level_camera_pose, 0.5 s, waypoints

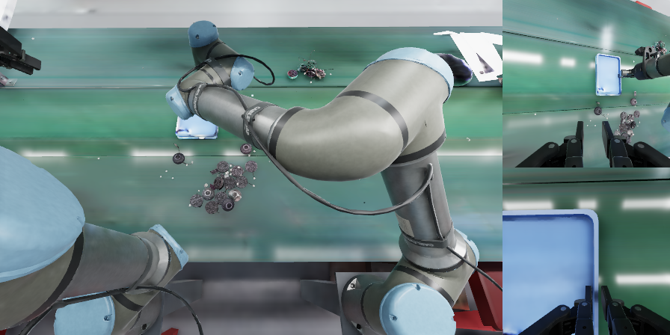R -124 723 545, 0 100 0, 100 0 0, 16. L -469 378 403, 39 89 24, 91 -41 0, 26. Camera 759, 0 91 40, 100 0 0
R469681386500600500600500500016 L383595351539589524591459500026

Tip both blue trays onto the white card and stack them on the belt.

R460667374500600500599500514041
